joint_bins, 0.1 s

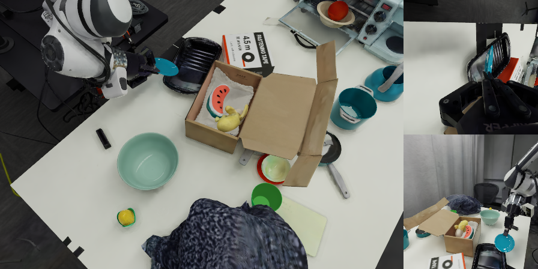R joints -17 12 -4 -135 50 121 -53, 458 -30 109, 5 67 -74, 7 74 67, 4. Camera 925 -379 790, -28 35 -89, 78 63 0

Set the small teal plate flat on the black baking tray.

131 128 130 128 130 130 129 1
